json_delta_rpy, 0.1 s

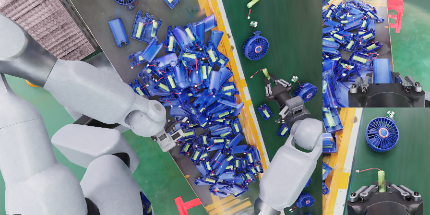R 686 -12 42, 19 28 -94, 96 15 24, 14. L 225 -22 93, -3 -76 -65, -99 -5 10, 42. Camera 320 470 753, -8 -48 -87, 89 -43 16

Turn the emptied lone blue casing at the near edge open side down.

{"right": {"position": {"x": -0.1, "y": -0.1, "z": -5.6}, "grip": 0.00}, "left": {"position": {"x": -2.7, "y": 1.4, "z": -21.0}, "rotation": {"roll": 1.4, "pitch": -2.1, "yaw": -0.6}, "grip": 0.00}}
